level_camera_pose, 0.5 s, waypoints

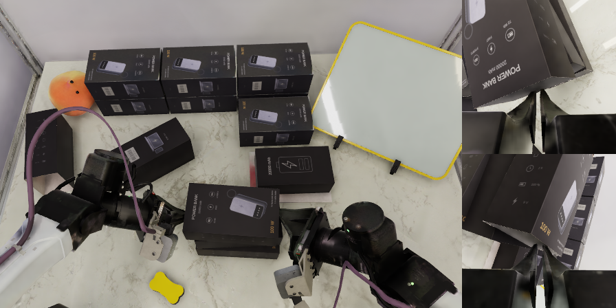R 85 681 221, -81 46 36, -31 -86 40, 5. L -108 709 235, 85 53 -1, -34 52 -79, 4. Camera 850, -2 89 47, 100 2 0
R521670305419546536469414540005 L473677309585553499466552421004

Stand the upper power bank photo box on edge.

R516667302414543526469414540004 L477671308587548497466556424003
